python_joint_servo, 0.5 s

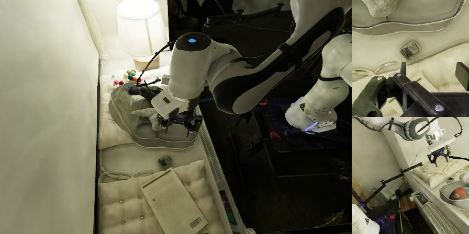R joints 9 14 3 -115 3 137 -70, 612 137 205, 9 8 -99, -98 19 -7, 70. Camera 632 432 756, -3 -55 -84, -100 5 0
arm.servo_j([0.150, 0.252, 0.058, -2.011, 0.052, 2.390, -1.228])
arm.gripper.move(0.070)

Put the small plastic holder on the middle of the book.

arm.servo_j([0.152, 0.595, 0.123, -1.692, -0.092, 2.313, -1.700])
